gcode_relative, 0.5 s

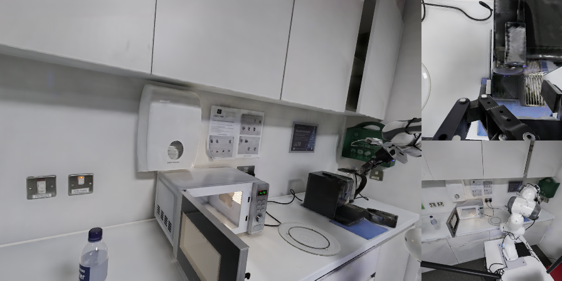R 396 -311 317, 61 5 -79, 9 -100 1, 64. Camera -132 956 520, 86 -50 -11, -49 -87 10

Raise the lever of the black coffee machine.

G91 G1 X0.0 Y0.9 Z-0.3 A0.3 B0.2 C0.1 S63.6
